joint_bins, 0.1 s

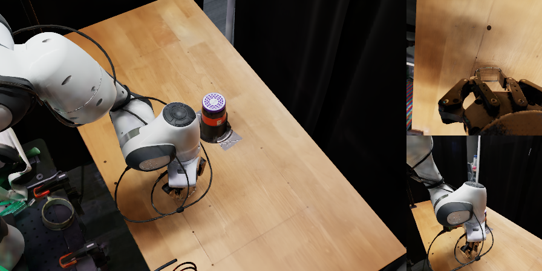R joints -7 21 1 -137 -1 159 64, 497 -54 34, 0 0 -100, 94 35 0, 39. Camera 295 -613 1157, 24 51 -83, 90 -43 -1

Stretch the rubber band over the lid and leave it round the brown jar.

128 128 128 128 128 128 128 121
